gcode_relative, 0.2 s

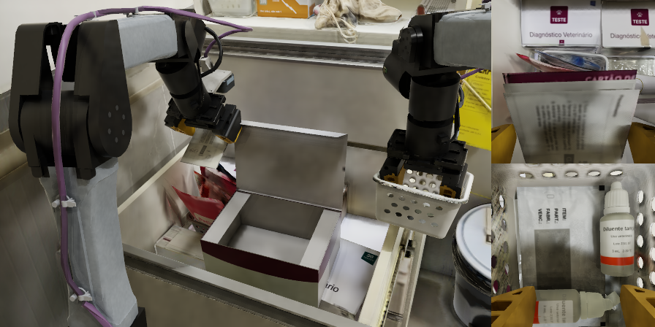R 303 -151 -169, 4 -4 -100, -37 -93 2, 54. L 440 204 -144, 42 -10 -90, -28 -96 -3, 75. Camera -241 -10 239, 82 18 -54, 16 -98 -9

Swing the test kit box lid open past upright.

T1 G91 G1 X-20.4 Y5.5 Z0.1 A-0.4 B-0.2 C0.1 S79.9
T2 G91 G1 X-2.9 Y0.1 Z-0.4 A-0.2 B0.1 C0.0 S66.8
